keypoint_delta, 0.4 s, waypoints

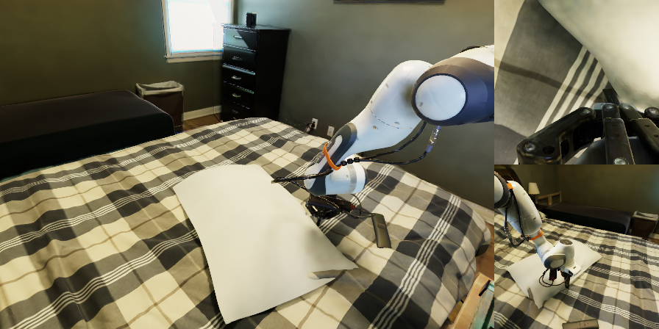R 314 680 727, 0 100 1, -95 0 30, 0. Camera 747, 3 51 86, 100 -6 0

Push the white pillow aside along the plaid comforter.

R485491475505500497497500500
